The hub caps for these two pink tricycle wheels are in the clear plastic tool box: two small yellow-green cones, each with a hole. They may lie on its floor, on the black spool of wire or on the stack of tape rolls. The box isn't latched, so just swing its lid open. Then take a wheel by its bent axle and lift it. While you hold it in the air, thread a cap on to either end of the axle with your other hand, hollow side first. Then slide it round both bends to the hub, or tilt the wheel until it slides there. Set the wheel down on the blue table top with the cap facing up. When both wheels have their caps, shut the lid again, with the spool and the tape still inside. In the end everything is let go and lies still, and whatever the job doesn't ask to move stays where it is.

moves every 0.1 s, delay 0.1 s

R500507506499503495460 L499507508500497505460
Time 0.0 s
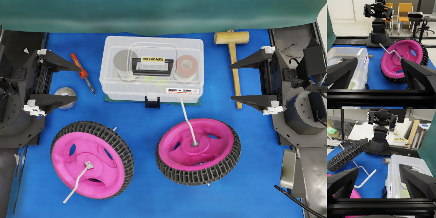C569 R535635318400502501501487599066 L448633318600498496496499400066

R500514513498505490460 L498515516500494510460
R500522521495508483460 L497522527500489517460
R499523526494511480472 L497525533499487521473
R499523528493512478485 L497524534498487523485
R498523527493512477500 L497522533497487523500
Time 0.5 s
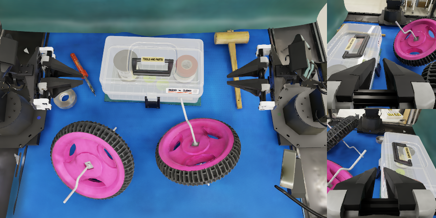C569 R536644325404524511509490599007 L446644327597522509509499400008

R498522526492511477500 L498521531496488524500
R498521525493511477500 L498520530495489524500
R499520524492511477500 L498520529494489524500
R499519523492511478500 L498518529494490524500
R499518523491511478500 L499517527493490523500
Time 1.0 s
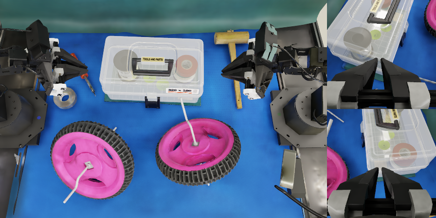C569 R537656336422560521523496597004 L444656341578558522528498404004

R499517523491511478500 L498516527492490523500
R499512518493509483500 L499511521494493518500
R498506513495506489500 L500505516496495513500
R497500507497503495500 L502498509498498506500
R496496503 L503495504
